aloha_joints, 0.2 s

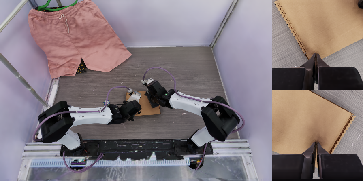R joints 41 86 45 -16 7 10, 257 -97 49, 48 27 -83, 49 -87 0, 0. L joints -64 89 45 -13 -26 -31, 197 29 48, 60 -25 -76, -42 -90 -4, 0. Camera -170 -9 944, 50 0 -87, -1 -100 -1
[-1.126, 1.557, 0.785, -0.230, -0.460, -0.535, 0.00, 0.714, 1.505, 0.788, -0.278, 0.119, 0.172, 0.00]

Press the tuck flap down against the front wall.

[-1.137, 1.588, 0.798, -0.182, -0.481, -0.567, 0.00, 0.712, 1.502, 0.788, -0.283, 0.122, 0.170, 0.00]
